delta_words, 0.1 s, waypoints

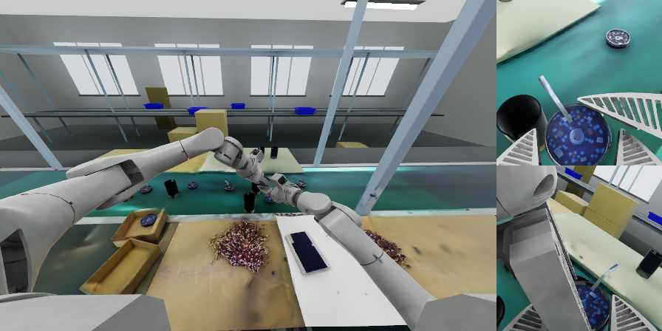R 88 443 590, -42 34 84, 73 -42 53, 62. L 79 443 595, 43 76 49, 75 0 -66, 78. Base. Camera 573, 0 50 87, 100 0 0

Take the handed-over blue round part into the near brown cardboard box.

R up 1 tipleft 1 close 40 L tipaway 0 close 41 B500500500
